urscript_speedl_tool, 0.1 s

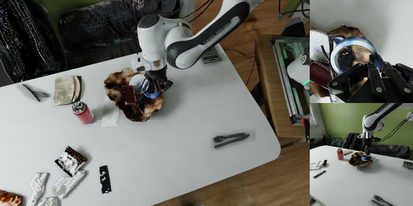R 21 770 456, 12 98 -14, 80 -18 -57, 12. Camera 881, 0 89 46, 100 0 0

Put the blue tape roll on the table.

speedl(in_tool([0.087, 0.027, 0.010, 0.11, -0.06, -0.04]), a=5)
rq_move(254)
